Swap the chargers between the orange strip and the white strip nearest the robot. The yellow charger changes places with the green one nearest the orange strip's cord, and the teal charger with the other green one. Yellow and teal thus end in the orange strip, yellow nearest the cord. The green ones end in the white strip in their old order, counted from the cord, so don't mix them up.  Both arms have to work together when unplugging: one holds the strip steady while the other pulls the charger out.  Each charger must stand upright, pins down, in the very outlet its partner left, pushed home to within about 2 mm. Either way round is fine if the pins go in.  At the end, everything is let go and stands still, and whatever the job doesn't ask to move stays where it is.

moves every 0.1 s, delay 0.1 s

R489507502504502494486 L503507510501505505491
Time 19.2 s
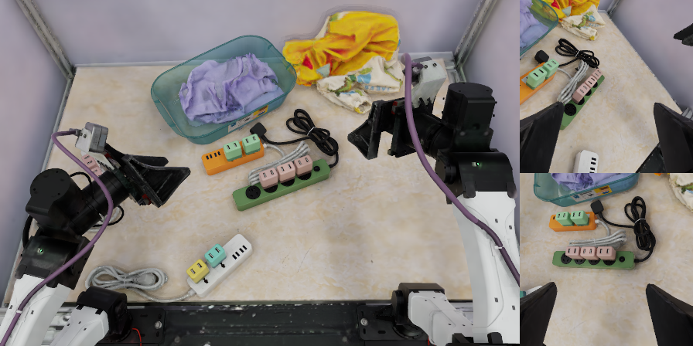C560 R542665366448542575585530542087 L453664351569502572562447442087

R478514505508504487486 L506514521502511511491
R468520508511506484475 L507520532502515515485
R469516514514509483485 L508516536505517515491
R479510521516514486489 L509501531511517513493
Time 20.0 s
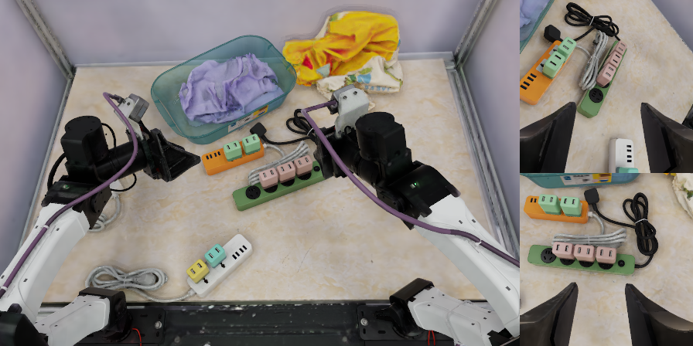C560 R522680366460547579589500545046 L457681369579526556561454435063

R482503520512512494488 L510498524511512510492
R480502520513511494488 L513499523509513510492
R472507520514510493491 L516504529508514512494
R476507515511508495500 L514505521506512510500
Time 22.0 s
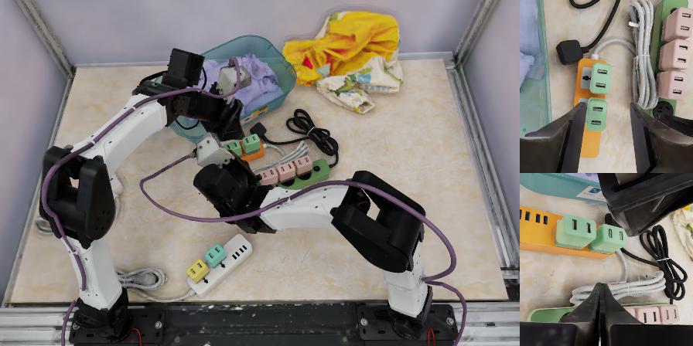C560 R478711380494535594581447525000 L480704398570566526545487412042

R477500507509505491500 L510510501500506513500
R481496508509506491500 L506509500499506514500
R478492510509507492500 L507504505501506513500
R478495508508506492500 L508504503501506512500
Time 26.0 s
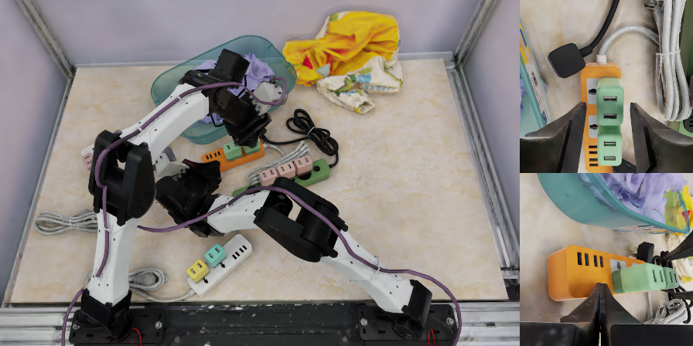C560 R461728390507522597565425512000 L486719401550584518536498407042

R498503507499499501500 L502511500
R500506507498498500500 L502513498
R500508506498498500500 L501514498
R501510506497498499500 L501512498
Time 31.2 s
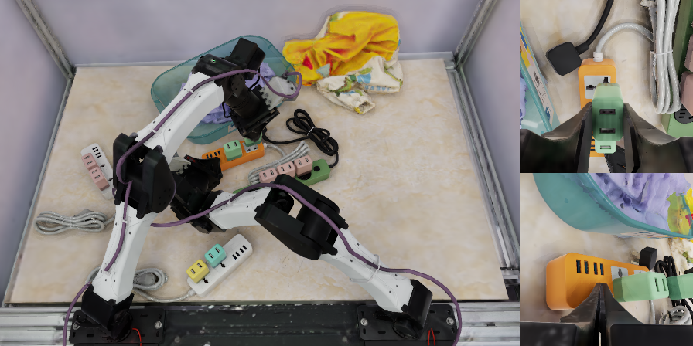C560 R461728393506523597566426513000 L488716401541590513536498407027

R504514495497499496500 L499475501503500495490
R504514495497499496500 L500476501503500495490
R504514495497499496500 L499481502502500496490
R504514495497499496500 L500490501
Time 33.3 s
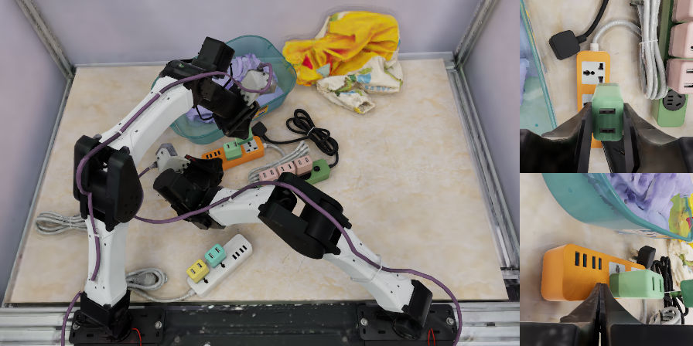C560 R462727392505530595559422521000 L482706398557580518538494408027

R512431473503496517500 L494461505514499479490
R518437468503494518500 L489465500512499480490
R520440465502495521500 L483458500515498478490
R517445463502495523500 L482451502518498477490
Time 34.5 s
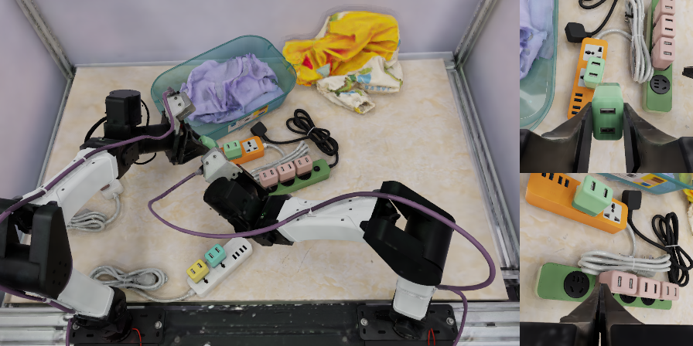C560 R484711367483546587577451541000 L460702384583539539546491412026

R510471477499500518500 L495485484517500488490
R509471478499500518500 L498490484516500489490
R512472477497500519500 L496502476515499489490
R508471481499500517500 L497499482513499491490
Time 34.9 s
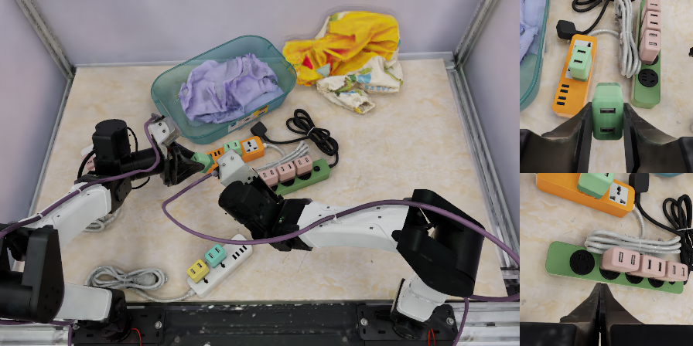C560 R488710361477550584582463544000 L457706375586528543547492412026

R507471482499501518500 L498500490514498493490
R507474484499501518500 L500502497515498494490
R510477482497501518500 L499513495514497494490
R508476486499501516500 L499513497510498495490
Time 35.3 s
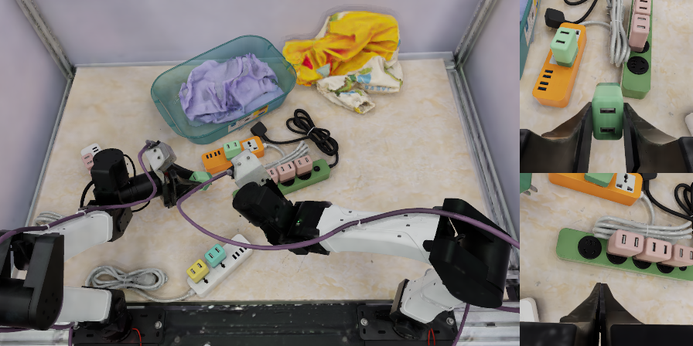C560 R491708356471553580585476547000 L456713368586522546548493413026

R506473487499501518500 L499512504510498497490
R506475489498501519500 L500503511513498497490
R508478490498501518500 L500505512512499498490
R506477494500502516500 L499503509510499498490
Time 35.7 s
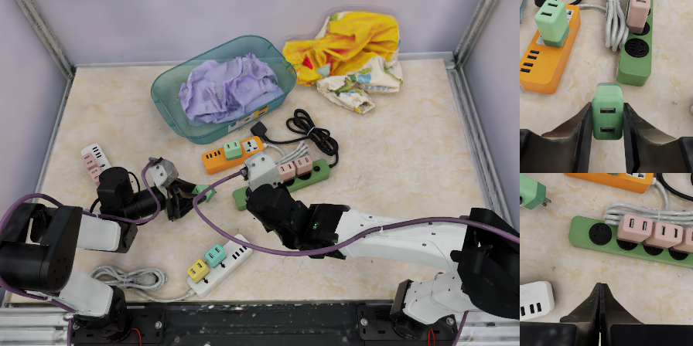C560 R492707351465555576586488549000 L456721366586520546549492413026

R503477495500502516500 L499497510510499499490
R502479496500502516500 L499494509511499498490
R504480497499502515500 L500498507509499499490
R504478498500502515500 L500501505507499499490
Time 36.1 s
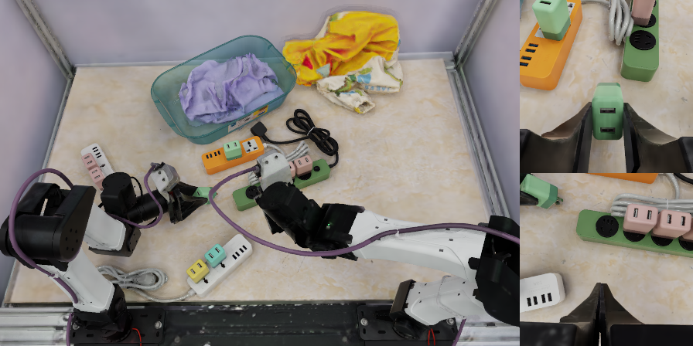C560 R494706349460557572587500549000 L456726367586518547549494413026

R502477498502502514500 L500498506507499499490
R500478499504502512500 L500496507507499499490
R500479500505502509500 L500498506506499499490
R499479502506502508500 L499501505505499499490
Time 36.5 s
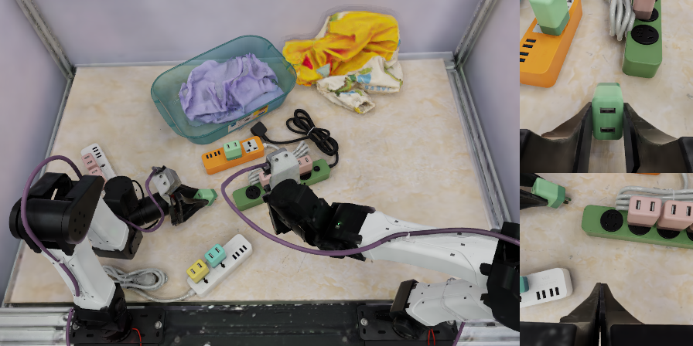C560 R495706347456558568587510548000 L456729367586517547549496413026

R500478504507502507500 L499501504504499499490
R500478504507502507500 L499501503
R500479505507502506500 L498500503
R499483505506502505500 L498500503
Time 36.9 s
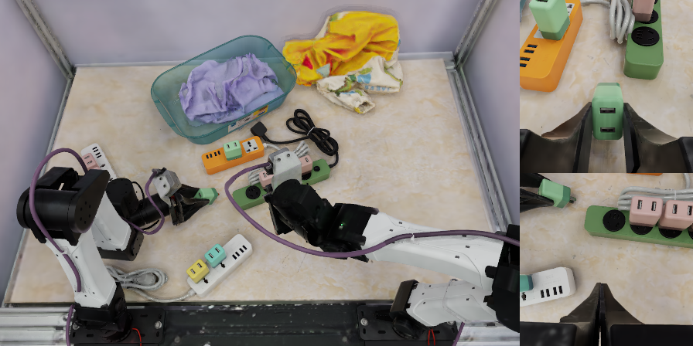C560 R495704347454556569587512548000 L456729368587514547548499412026

R498490505505502503500 L498500502
R498496503503501501500 L498500502
L498500502
L498500502
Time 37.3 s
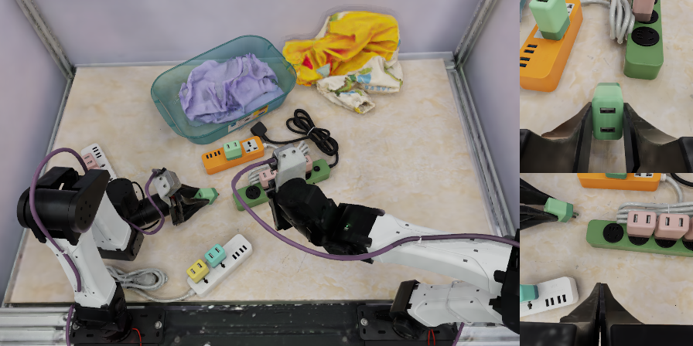C560 R495701348453551572587514546000 L456729368587514547548499412026

L498500503
R500502499 L498500502
R500502499 L499500502
R500502499
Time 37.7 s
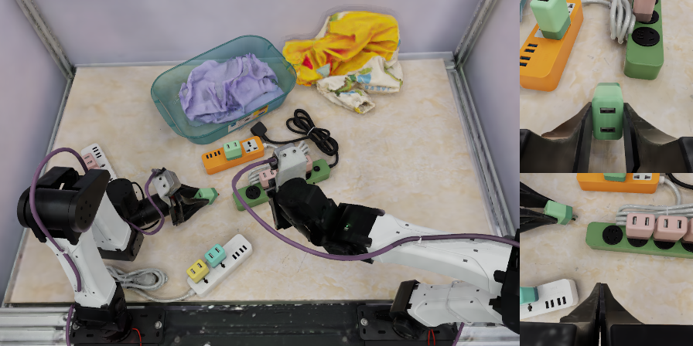C560 R495700349454550573588514546000 L456729368587514547548498412026

R500502499
R500502499
R500502499
R500502499
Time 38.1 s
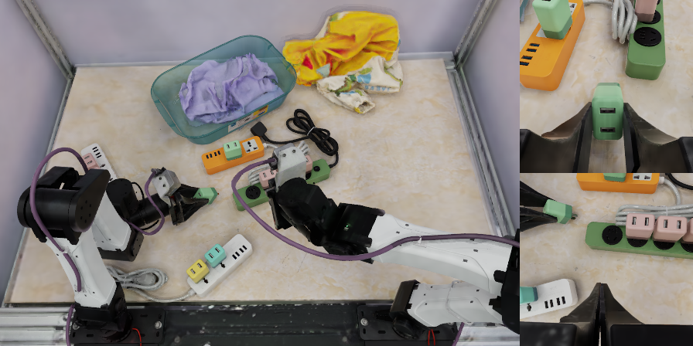C560 R495700349454550573588513546000 L456729368587514548549498413026

R500502499
R500502499 L500500500500500501516
R500502499 L500500500500500501516
R500502499 L500500500500500501515
hold
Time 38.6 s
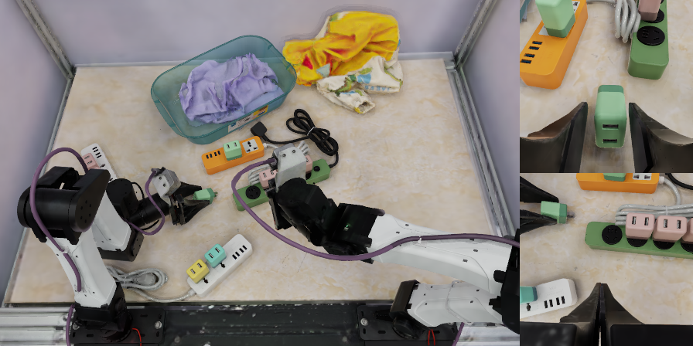C560 R496701349454551573588513546000 L456729368586515549550498413040

L501498499
L501497499
L501496500
L501481499501501501500
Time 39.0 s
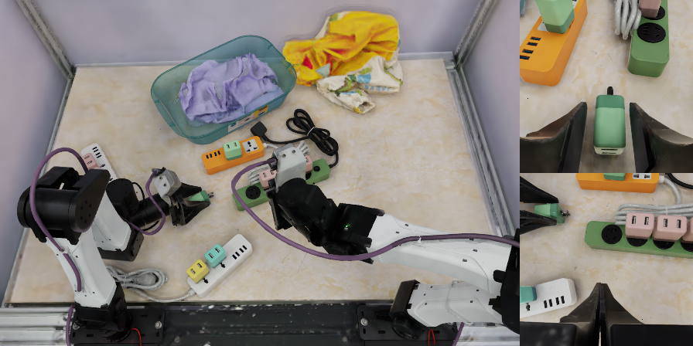C560 R496701349454551573588513546000 L456730368586516549550497414041

L501467498500500502500
L501468499
L500480494493499508500
L501502489483497515500
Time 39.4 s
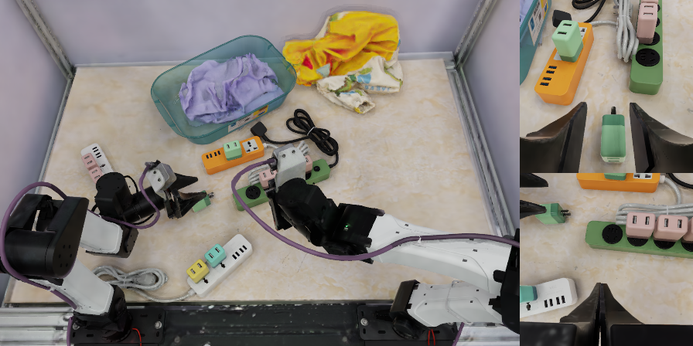C560 R495701349454551573587513547000 L455718368585512550550505414041

R498502498496500506500 L502508481478496520500
R497504496493500512500 L501504476478495523500
R494506493490500518500 L497510468476494525500
R491502494488501524500 L494516463473492527500
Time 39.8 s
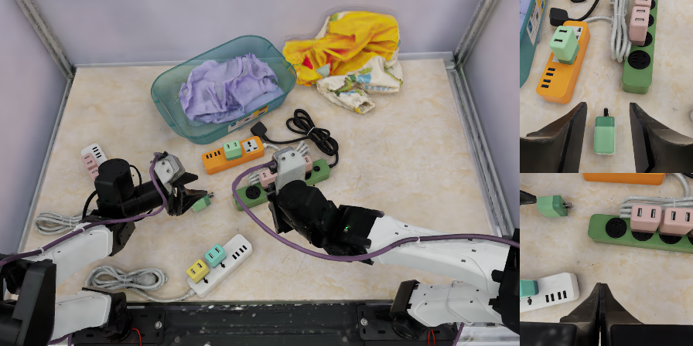C560 R495704347452553569586516548000 L457711365581528551551505414041

R486496493488502527500 L493515455473492527500
R483494492489502529500 L492510451475491527500
R484491494492502524500 L490509463481492521500
R484492494493502523500 L488507463483490518505
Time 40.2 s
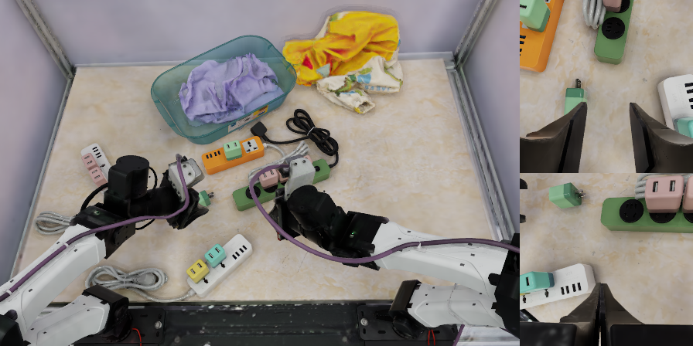C560 R494710343443553563582536544000 L459710353571555545552502415041

R482491494493502523500 L488505462483489517505
R482493494493502523500 L492499460485489516500
R482497491493502522500 L497492458487490514500
R480498490493501521500 L495493462489488512500
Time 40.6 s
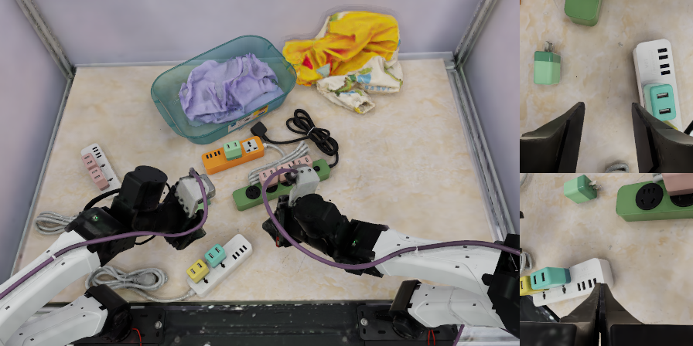C560 R492713340436549560576551539000 L458711340559571539555501416045

R480498490494501519500 L493497465489487511500
R481495491495500518500 L493497472491487510500
R483489495497501516500 L493496482494488507500
R483489497498501514500 L495499488496489505500
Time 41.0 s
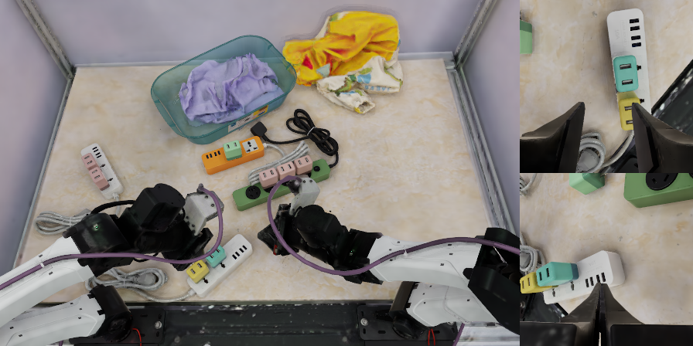C560 R489718337432546557571562535000 L457710328549580535558500419045

R483491498499501512500 L497502491497490503500
R485495498499500510500 L499503492498491502500
R487496499499501509500 L501503493498492501500
R488494500499501509500 L501504494499493501500
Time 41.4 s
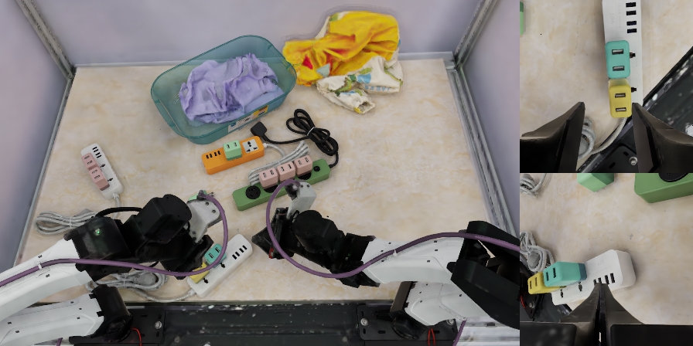C560 R486719336429544556567566534000 L456710324544583535562500421045

R488492499500501509500 L500505494499493502500
R488493499500501509500 L500507494499494502500
R490494499500501508500 L499508494498494502500
R491492501500501507500 L498508497498494502500
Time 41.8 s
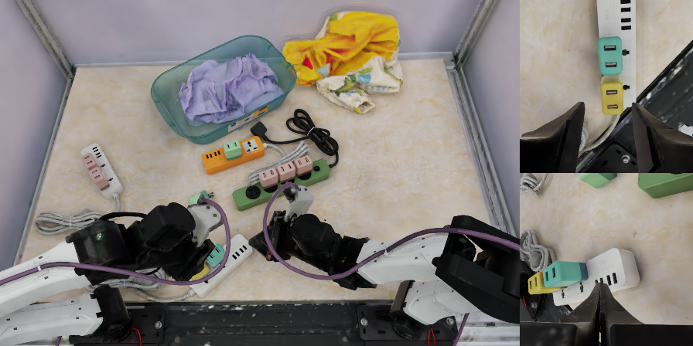C560 R484721334428542555565568533000 L457711322543583536564499423045

R493489502500501507500 L498507499499495502500
R494487502501501506500 L499505500499496502500
R495488502501501506500 L499505500500497502500
R495490502500501505500 L499505500500497502500
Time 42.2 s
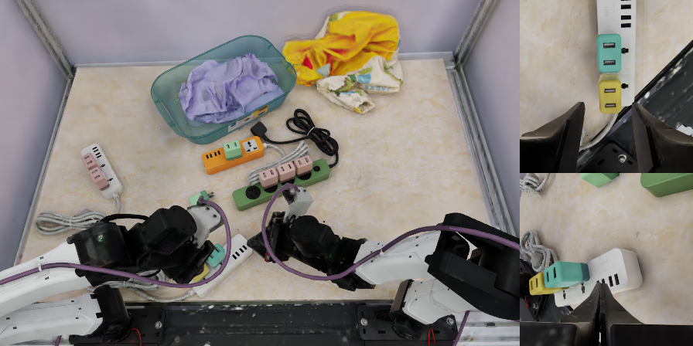C560 R483722334427541555564570533000 L456711321542583536566499425045

R495490502500501505500 L499505500500497502500
R496491501500501504500 L499504500
R497493501500501503500 L499504501
R498495501 L500503501
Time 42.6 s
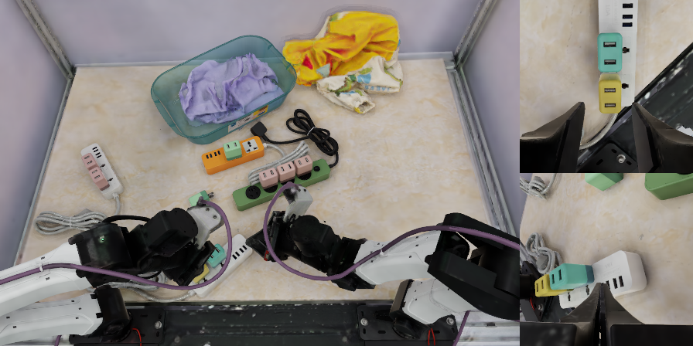C560 R483720335427540555562571532000 L456712321541583537567500426045

R498496501
R499496501
R499497501
R499497501
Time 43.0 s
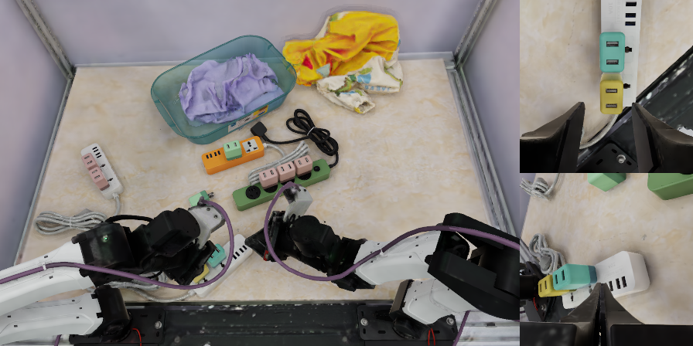C560 R482720334426539555561572532000 L456712321539584537568500427045

R499497502
R499497502
R499497502
R499497502
R499498502
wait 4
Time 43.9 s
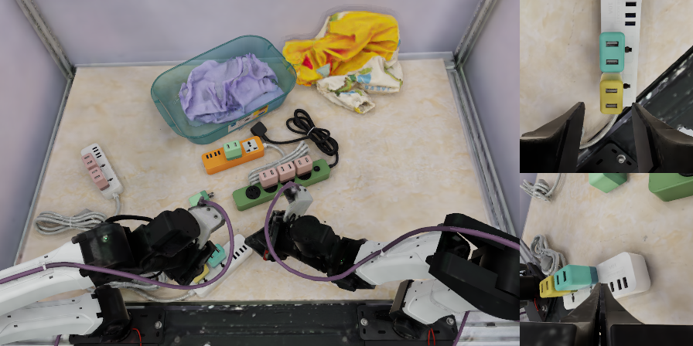C560 R482719335426538555561572532000 L456712321539584537568500427045

hold
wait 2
R501502500
R486502502501501501500
R472502505502503503500
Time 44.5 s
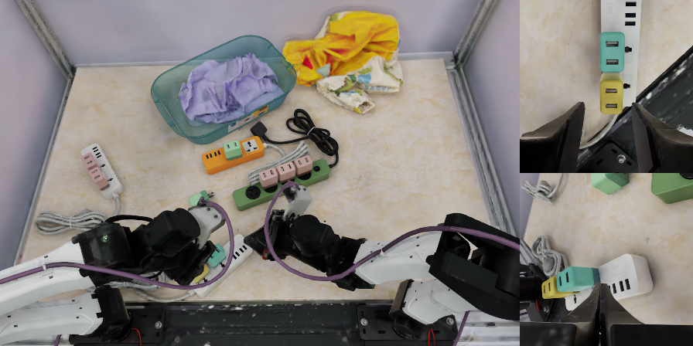C560 R481719335426538556561573532000 L456712321539584537568500427045

R469502505502503504500
R475506503502502504500 L502509500
R486507503502501505500 L504517500
R491505503502500504500 L504518500
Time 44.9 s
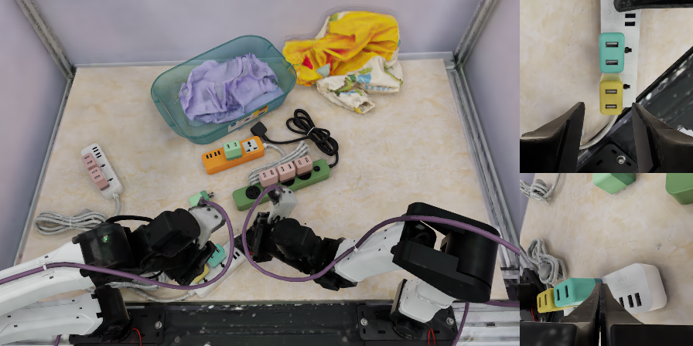C560 R474722335427539556562572532000 L456713321540584537568500427045

R495508501500500503500 L504516501
R498507500500500502500 L505511502
R499508499500500501500 L505510502
R501510498 L503509502
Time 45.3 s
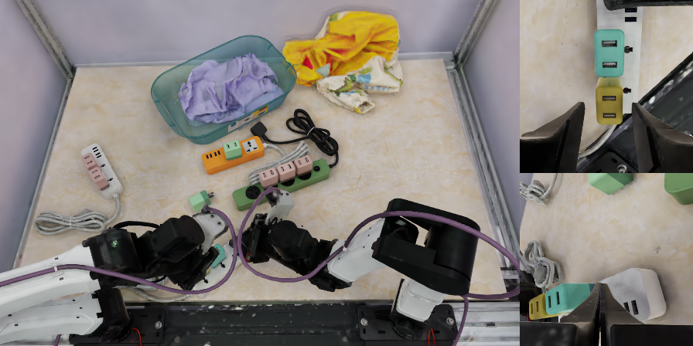C560 R473725336427538557562572532000 L456719320539585536567501426045

R503510498499500499500 L503506502
R505510498499500498500 L503506502
R507511497 L502506502
R508513497499499496500 L502506502
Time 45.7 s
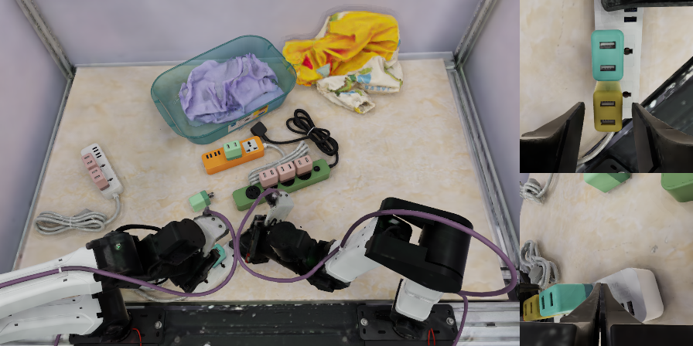C560 R473727336427538557562572531000 L457722320539584536567500426045

R509515497498499496500 L502506502
R509514497498499496500 L502503502
R509514496498499496500 L501502502
R508514495498499496500 L501500502
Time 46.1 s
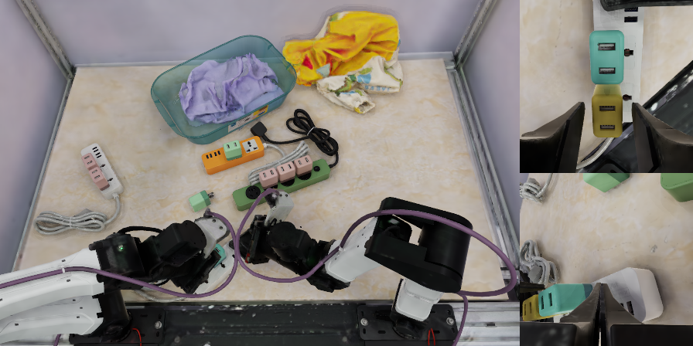C560 R473727336427539557562572531000 L457724321540584536567500426045

R508514495498499496500
R508514495498499496500
R508514495498499496500
R508514495498499496500
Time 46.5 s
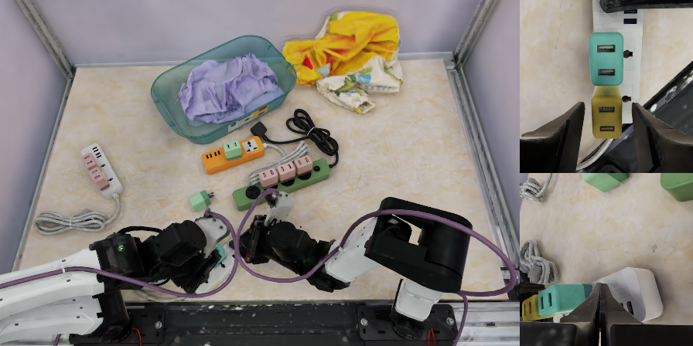C560 R473727336427539557563572531000 L457724321540584537567500426045

R507512496499499497500
R505508497
R505508497
R504508497499499497500
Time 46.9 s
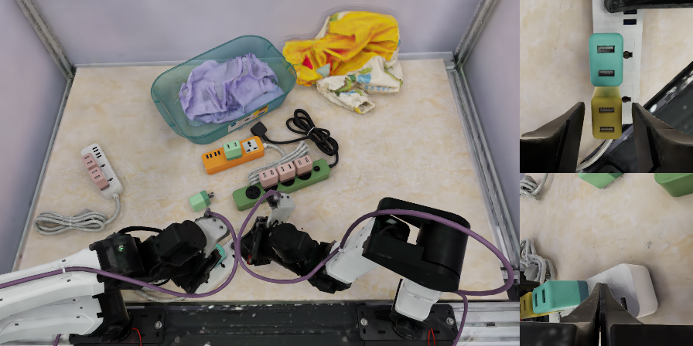C560 R474728336427539556563571531000 L457724321540584537567500426045

R504508498499499497500
R504507498499499497500
R504507499499500497500
R504507499499500497500
R504507499499500497500
R503507499499500497500
R503507499499500497500
R503507499499500497500
R503507499499500497500
R503506499499500497500
R503506499499500497500
R503505499
R503505499
R502505499
R502505499
R503505499
R502505499
R502505499
R502504499
R502504499
R502504499
R505509499499500496500 L500500500500500500487
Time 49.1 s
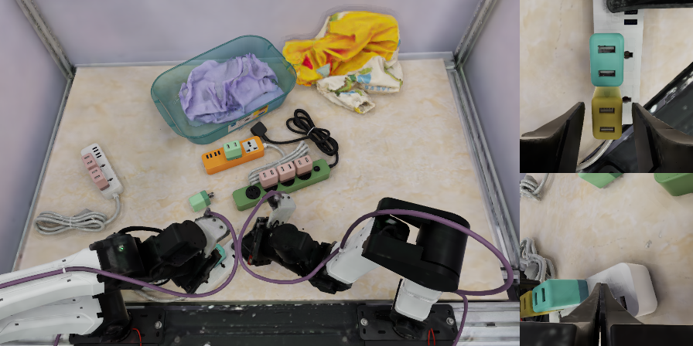C560 R474728336427539556562572531000 L457724321540584537568500426045

R509513499498500494500 L500500500500500500487
R509513499498500495500 L500500500500500500460
R508513499498500495500 L500500500500500500466
R508513498499500495500 L500500500500500500474
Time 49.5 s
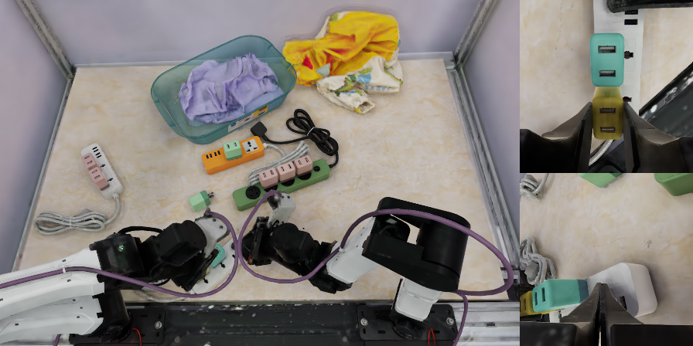C560 R474728336427539556562572531000 L457724321540584537568500426026

R508513498499500494500 L500500500500500500474
R508512498499500495500 L500500499500500500474
R508513498499500494500 L501498501504499496490
R508513498499500495500 L502495504508499492490
R508513498499500495500 L501494503510499490490
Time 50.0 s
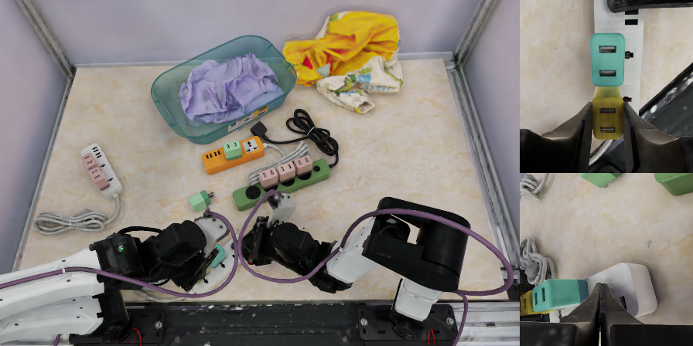C560 R474728336427539556562572531000 L457724321540584537568500427026

R508512498499500495500 L500493503511500490490
R508513498499500494500 L499491501507500494490
R508513498499500494500 L498490500504500498490
R508513498499500495500 L497484499499500503490
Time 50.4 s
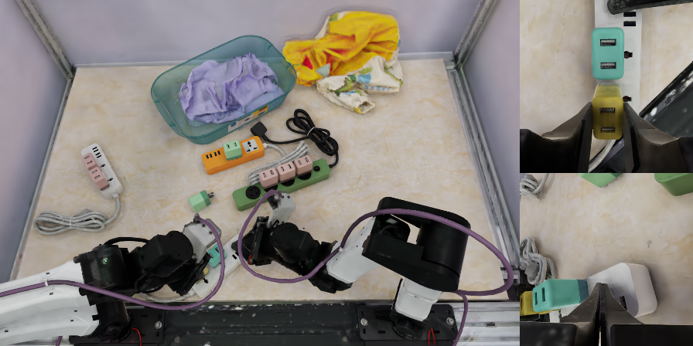C560 R474728336427539556562572531000 L456723320548577543567499426026

R508513498499500494500 L495479497495501507490
R508513498499500494500 L497473498495501507490
R509513499499501494500 L499472499495501505490
R509513500499501494500 L500477499496501503490
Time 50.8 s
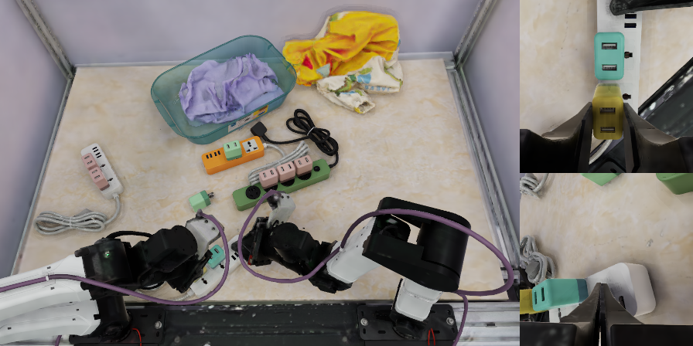C560 R474728335426539555562572532000 L456719320544580541568501427026

R509512500499501495500 L500483498497501503490
R508512499499501495500 L501485497497502502490
R509513499499501495500 L502483498498502501490
R509512500499501495500 L503482499
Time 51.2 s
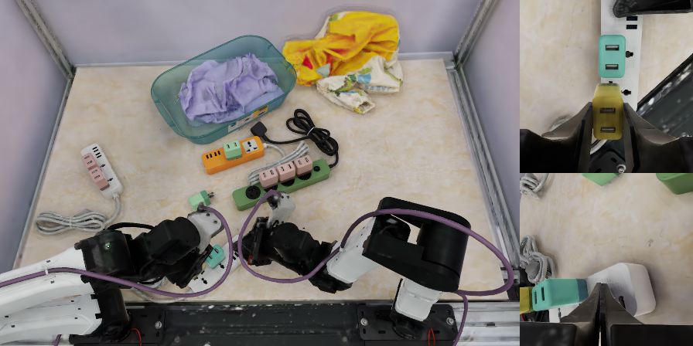C560 R474728335426539555562572532000 L456716321540582540569502427026

R508512500499501495500 L504482499498502500490
R509512499499501495500 L504485499
R508512499499501495500 L503488499
R508512500499501495500 L502490498
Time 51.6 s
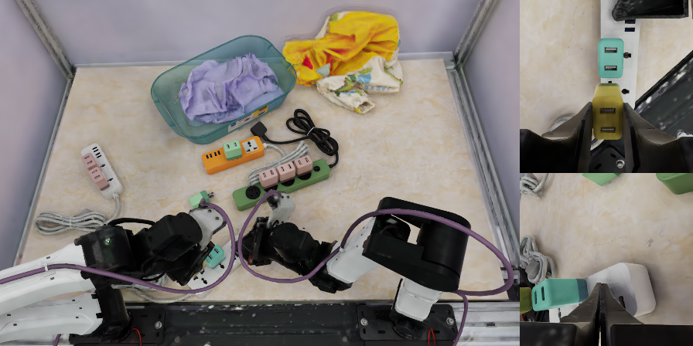C560 R474728335426539555562572532000 L457713321540583539569502427026

R508512499499501495500 L501491498
R508512499499501495500 L502490498
R509512500499501495500 L502490498
R509512500499501495500 L502491499
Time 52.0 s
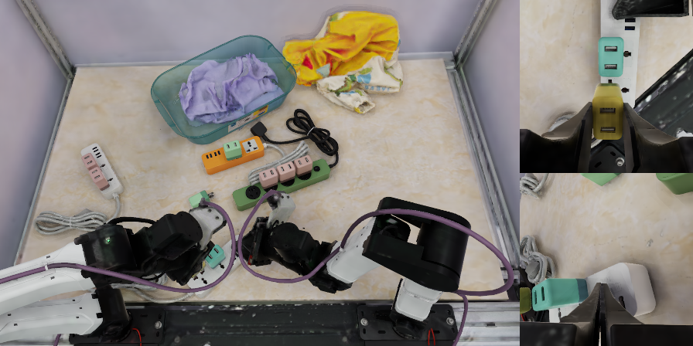C560 R474728335426539555562572532000 L457712321540583539569501427026

R508512499499501495500 L501495499
R508512499499501495500
R509512499499501495500
R509512500499501495500
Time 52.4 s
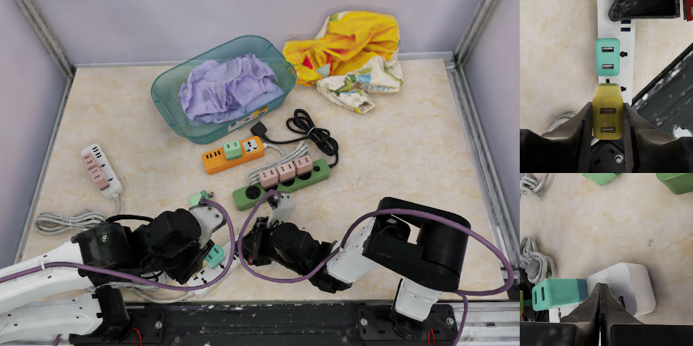C560 R474728335426539555562572532000 L457711321541583538568500427026

R509513500499501494500
R509512500499501495500
R508512499499501495500
R508512499499501495500 L504487509500502499490
R509512500499501495500 L508476519500504499490
R509513500499501494500 L509474521500505499490
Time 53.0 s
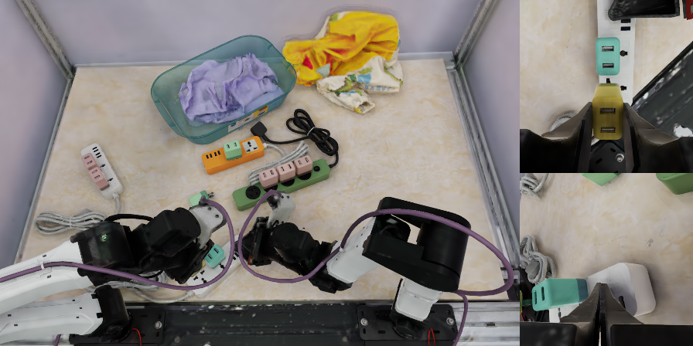C560 R474728335426539555562572532000 L457711321541583537567500426026

R509512499499501495500 L513483526500507501490
R508512499499501495500 L513495528498510503490
R508512500499501495500 L516499534498511503490
R508512500499501495500 L514499529499509501490
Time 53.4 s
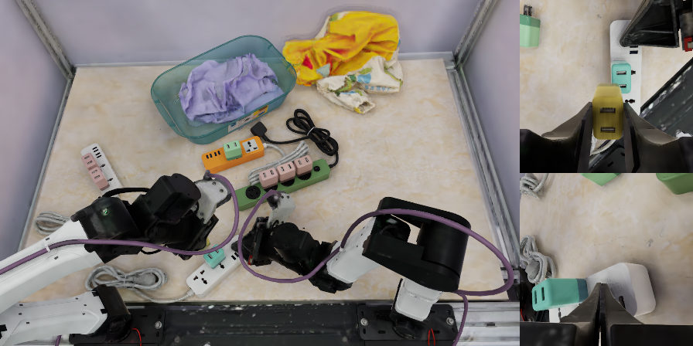C560 R474728335426539555562572532000 L460703331541584536566500425026

R509512500499501495500 L519496530501510498490
R508512499499501495500 L522494533501510497490
R508512499499501495500 L526494541501509497490
R508512500499501495500 L521496535501507497490
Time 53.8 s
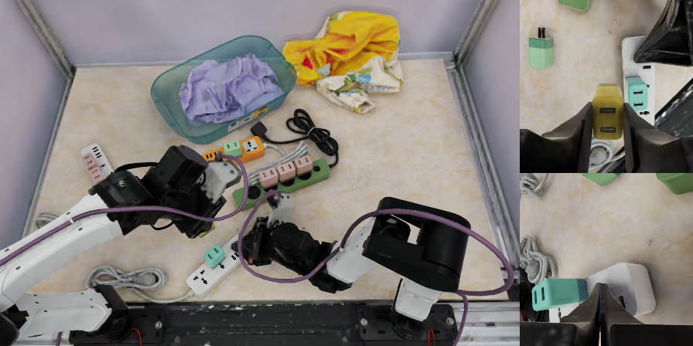C560 R474728335426539555562572532000 L463702341541585532561500421026

R509512500499501495500 L521498534502508497490
R508512500499501495500 L521497534502508497490
R508512499499501495500 L524496543501508497490
R509512499499501495500 L520499535501506497490
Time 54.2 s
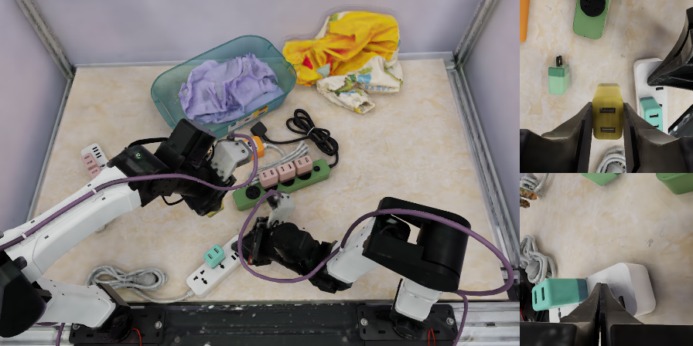C560 R474728335426539555562572532000 L468702352543586530557500418026

R506499500499501496500 L520500534501507497490
R503487500500500498500 L520501533501507497490
R500474500500500500500 L523499541501508497490
R497473501 L517502533500506498490
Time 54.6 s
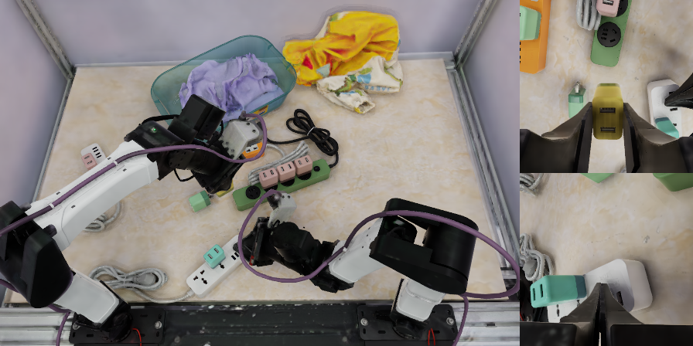C560 R475728335427541555563571531000 L472701361544585528554500416026

R495460503501500505500 L516504532499506499490
R493446505502501508500 L517504531499507499490
R493432505503501510500 L520503538499507498490
R488431508505501513500 L515506528498506499490
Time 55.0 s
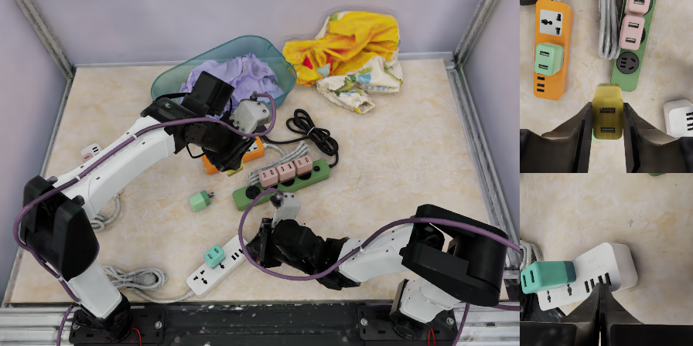C560 R481729332433553552572564528000 L478701376547584528550501413027

R478431512507501518500 L507508512497505500490
R471435515508501522500 L503506498496504500490
R476437517511500519500 L507505508496505500490
R473433518511500522500 L508504509497504499490
